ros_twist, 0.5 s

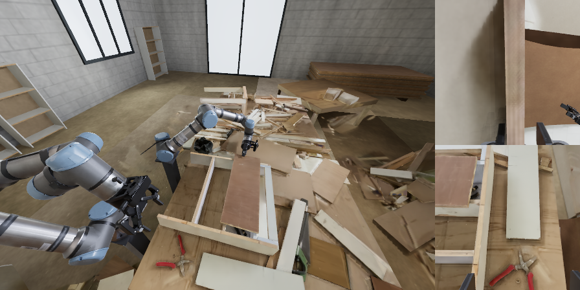R 371 -364 415, 48 2 -88, 2 -100 -1, 87. L 657 281 137, -11 -99 -1, 2 -1 100, 32. Camera 623 -551 929, -15 75 -64, 98 19 0

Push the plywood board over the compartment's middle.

right_twist: {linear: {x: 0.000, y: 0.000, z: 0.000}, angular: {x: 0.00, y: 0.00, z: 0.00}}
right_gripper: {position: 0.087}
left_twist: {linear: {x: 0.005, y: 0.075, z: -0.001}, angular: {x: 0.00, y: 0.00, z: 0.00}}
left_gripper: {position: 0.000}
